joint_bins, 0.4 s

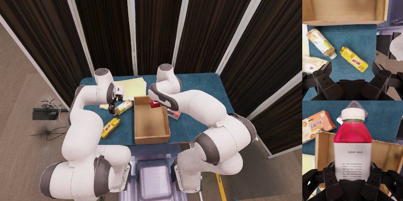R joints 14 -15 11 -139 3 124 55, 403 -55 266, 0 -1 -100, -97 -24 1, 59. L joints 1 -40 1 -154 0 112 44, 321 260 295, -4 -2 -100, -100 -5 4, 85. Camera -196 33 1198, 54 -1 -84, 1 -100 2

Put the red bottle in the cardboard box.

137 145 154 110 131 163 183 56 128 128 128 128 128 128 128 255
